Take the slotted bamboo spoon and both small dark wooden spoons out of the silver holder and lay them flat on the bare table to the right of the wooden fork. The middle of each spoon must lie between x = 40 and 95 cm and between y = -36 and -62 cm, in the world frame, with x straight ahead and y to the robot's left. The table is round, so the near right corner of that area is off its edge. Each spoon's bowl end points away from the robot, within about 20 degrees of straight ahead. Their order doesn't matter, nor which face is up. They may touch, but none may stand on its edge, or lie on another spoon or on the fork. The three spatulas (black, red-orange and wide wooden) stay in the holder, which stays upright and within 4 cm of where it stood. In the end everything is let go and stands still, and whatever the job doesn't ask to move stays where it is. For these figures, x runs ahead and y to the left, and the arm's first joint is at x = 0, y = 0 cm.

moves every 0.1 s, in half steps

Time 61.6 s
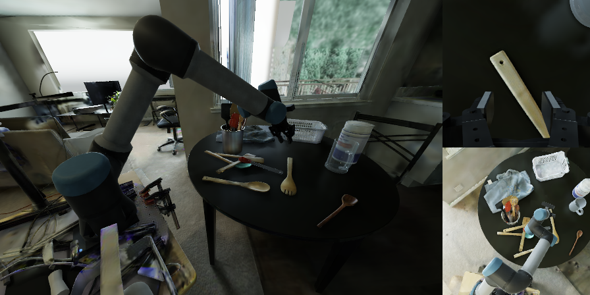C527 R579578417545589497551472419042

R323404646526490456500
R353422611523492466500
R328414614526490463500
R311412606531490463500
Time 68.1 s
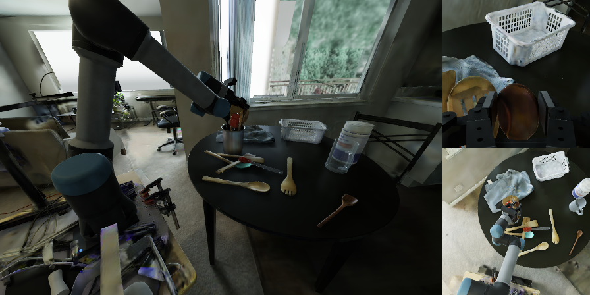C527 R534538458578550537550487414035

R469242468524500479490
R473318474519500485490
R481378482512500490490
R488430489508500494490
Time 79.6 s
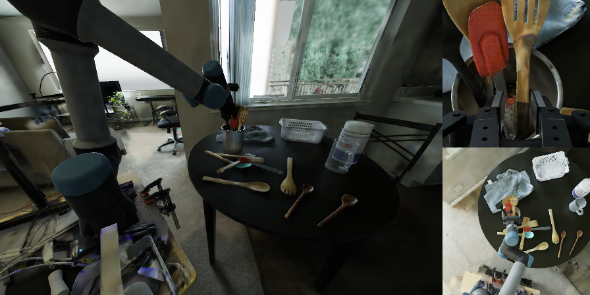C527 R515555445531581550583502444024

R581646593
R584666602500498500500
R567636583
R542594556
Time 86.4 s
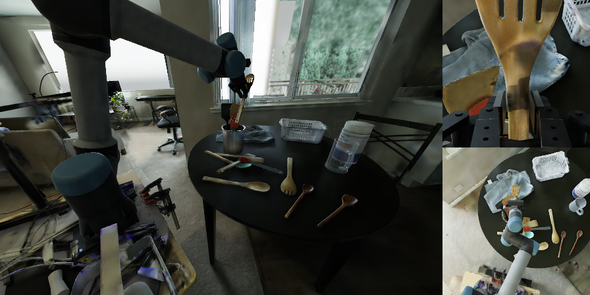C527 R533529459535578552582501443021

R726648346453528526490
R689628365459524522490
R711656319451526530490
R653618358463518524490
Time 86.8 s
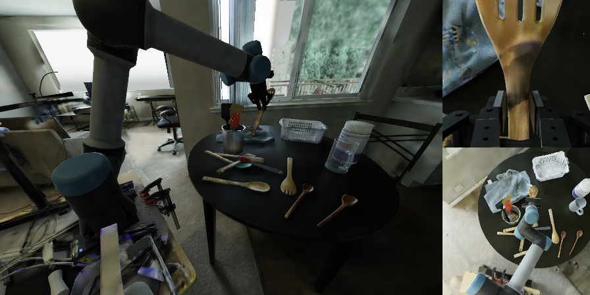C527 R554543444532588536576498436021

R674650306455522534490
R628618346467516526490
R649652286458520538490
R611618331468514528490
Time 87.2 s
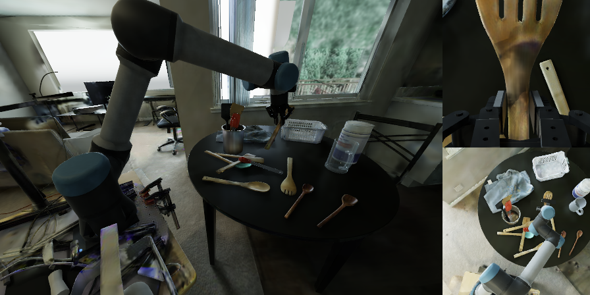C527 R575560421522596516570496429021

R623650272459516539490
R590618321470512532490
R594644268463514541490
R566612320473510532490
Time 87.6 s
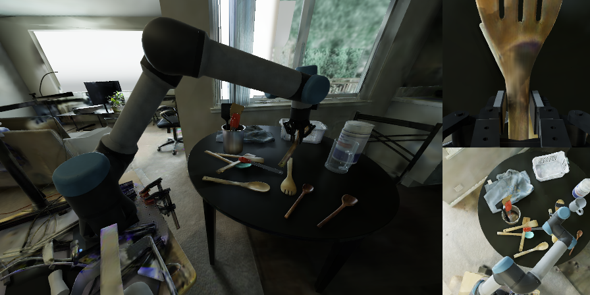C527 R588575397508600501567495426021

R564632278470512541490
R543602330478508532490
R540616299475508538490
R529618287475508543490
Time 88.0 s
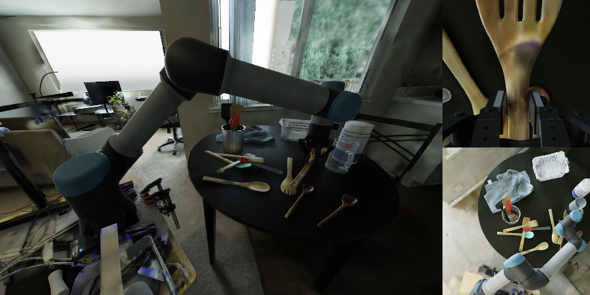C527 R594588374494599489564496424021

R521614289477506542490
R511596325481506537490
R505568377488504525490
R501544425494502516490
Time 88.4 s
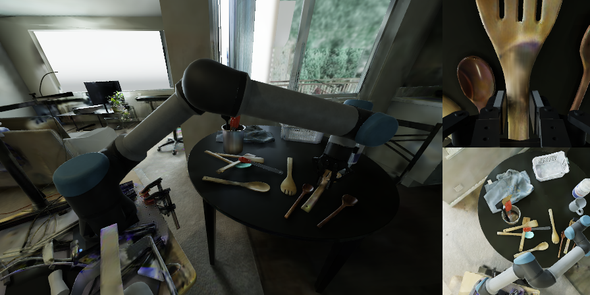C527 R597599353479596482563499422021

R500528460497500509490
R498518479
R499514488
R497512492
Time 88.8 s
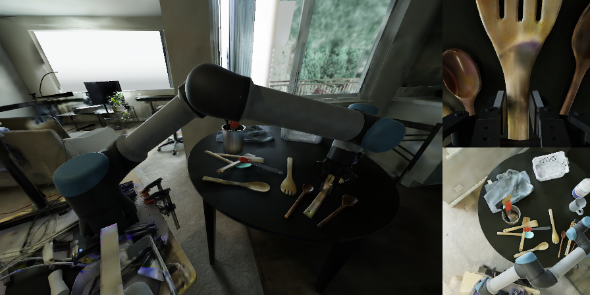C527 R597601350477595481563500422021

R498510494
R498506497
R499504498
hold
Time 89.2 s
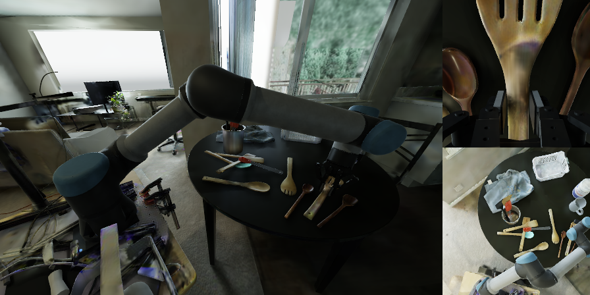C527 R596602349476595481563500422021

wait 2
R499504503
R499506503
R499510503
R499512503
R499514503
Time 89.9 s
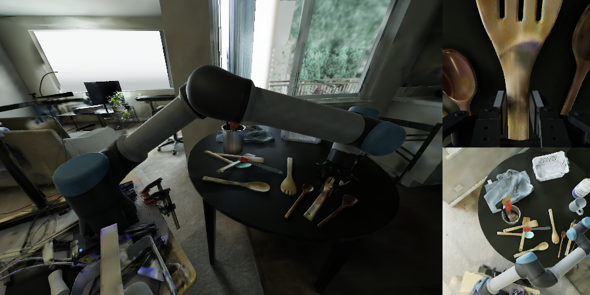C527 R597602349476595481563500422021

R499512503
R499512503
R498512501
R498512501
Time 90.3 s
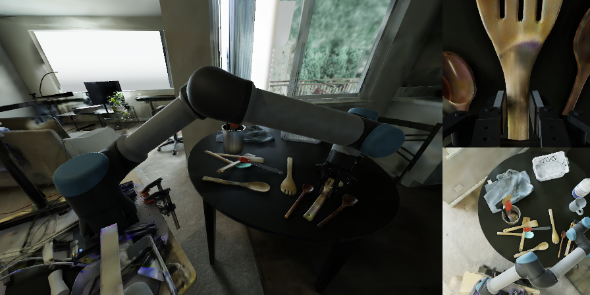C527 R597604349476595481563500422021

R498512501
R499510503
R499510503
R499510503
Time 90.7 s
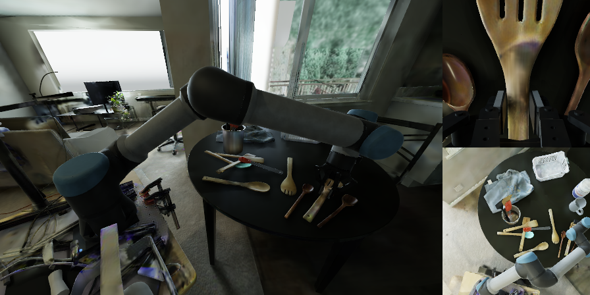C527 R597605349476595481563500422021

R499510503
R498510501
R498510501
R498510501
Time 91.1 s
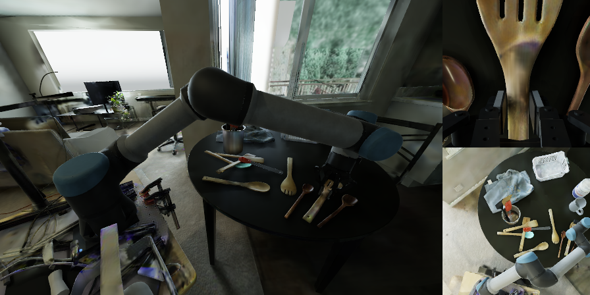C527 R597606349476595481563500422021

R498508501
R498508501
R498506501500502500514
R499504503500502500512
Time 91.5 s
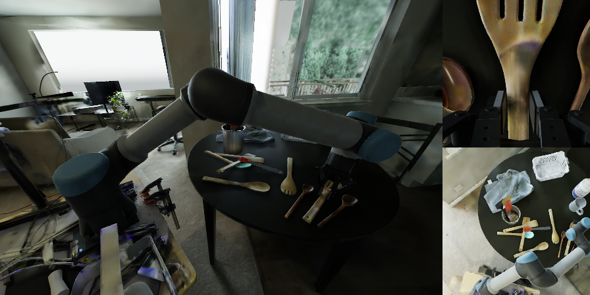C527 R597606349476595481563500422021

R499502503500502500512
R499502503500500500512
R499500503500500500512
hold
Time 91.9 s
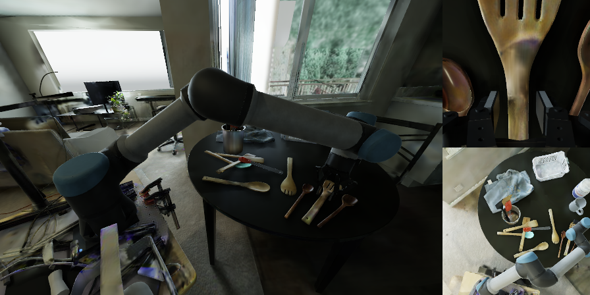C527 R597607349476595481562500422033

hold
R492452491
R471348467
R442248445
R446266447
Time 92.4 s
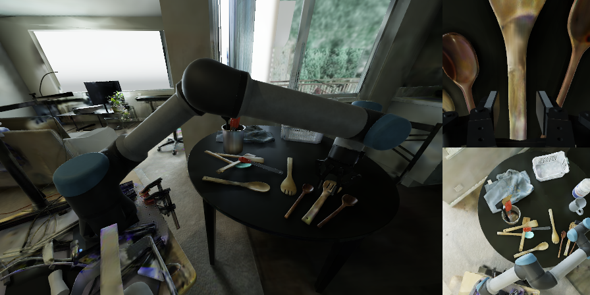C527 R594593347476595481562500422033

R439272447
R454342463
R469396475
R482438483
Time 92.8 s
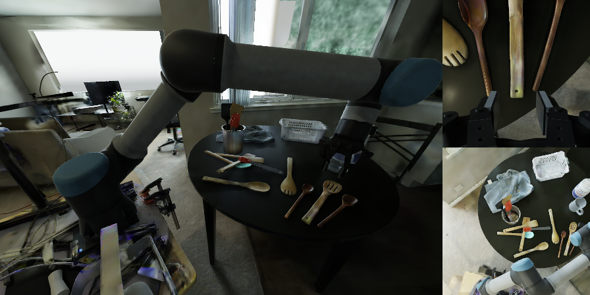C527 R588573342476595481562500422033

R491466489
R494480492
R498486494
R498490494
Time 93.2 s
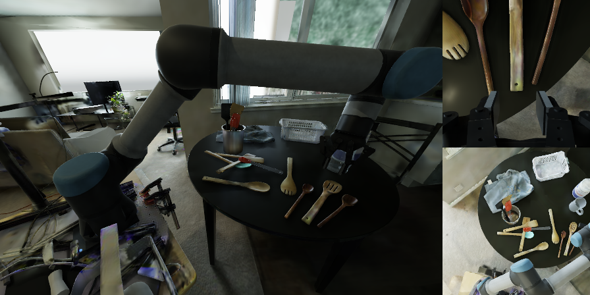C527 R587570341476595481563500422033

R499492496
R499496498
hold
hold
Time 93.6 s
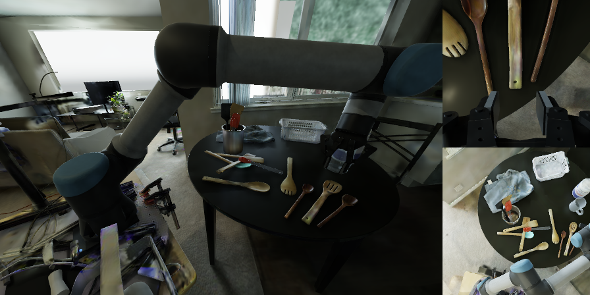C527 R587569341476595481563500422033

hold
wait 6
R501502502500500500540
R501502502500500500540
R501502502500500500540
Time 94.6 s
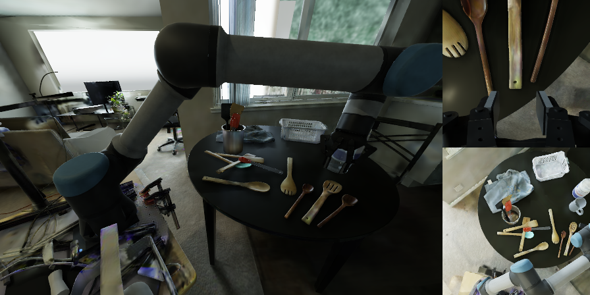C527 R587569341476595480563500422037

R501502502500500500540
R500502500501500502540
R500502500500500500531
R500500500500500500517
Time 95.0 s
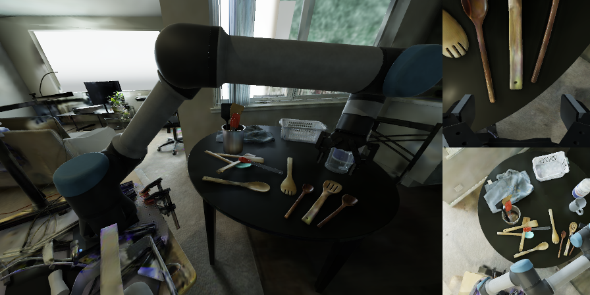C527 R587569341476595481563500422073

R502500499500500500512
R502500499500500500509
hold
hold
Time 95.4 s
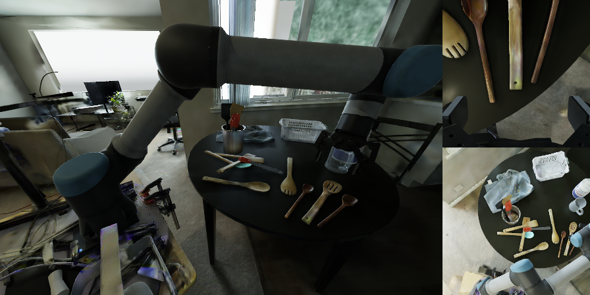C527 R587569341476595481563500422085

hold
hold
hold
hold
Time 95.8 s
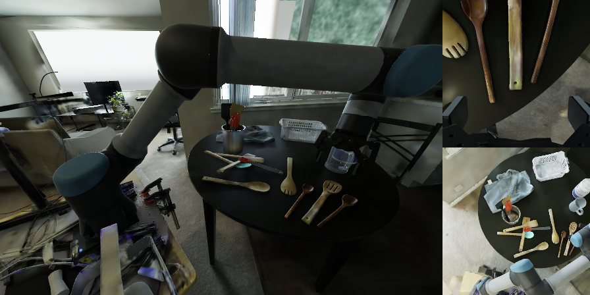C527 R587569341476595481563500422085

hold
hold
hold
hold
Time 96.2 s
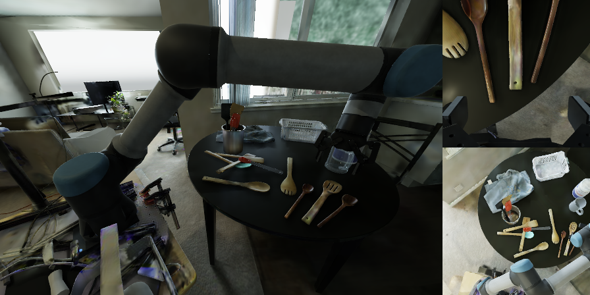C527 R587569341476595481563500422085

hold
hold
hold
hold
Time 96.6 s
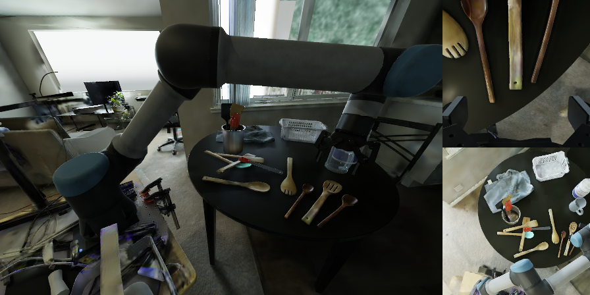C527 R587569341476595481563500422085

done
